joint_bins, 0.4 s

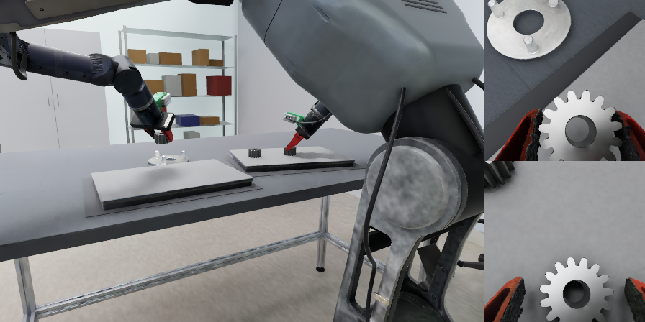R joints 0 115 -43 -72 -48 49, 338 -218 53, 48 42 -77, 66 -75 0, 62. L joints -8 111 -39 68 45 -47, 358 216 113, 53 -47 -70, -70 -71 -5, 42. Camera -509 451 254, 85 -48 -23, -49 -87 0

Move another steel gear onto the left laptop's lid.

126 130 126 126 129 128 164 128 128 128 128 128 128 76
